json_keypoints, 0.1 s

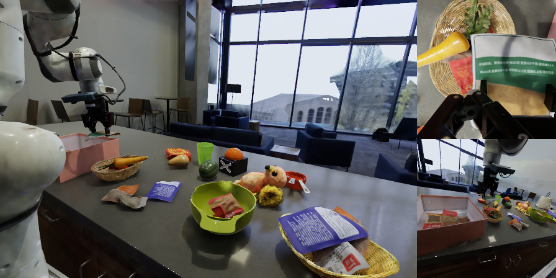R 464 323 175, 1 -14 -99, -23 96 -14, 64. Camera -127 -444 382, 89 39 -23, 41 -91 4
{"arm": {"points": [462.6, 339.6, 293.7, 473.8, 283.0, 180.6, 454.8, 363.5, 169.2]}}

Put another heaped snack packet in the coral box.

{"arm": {"points": [462.8, 382.9, 291.8, 471.0, 322.3, 180.5, 454.8, 402.3, 166.6]}}
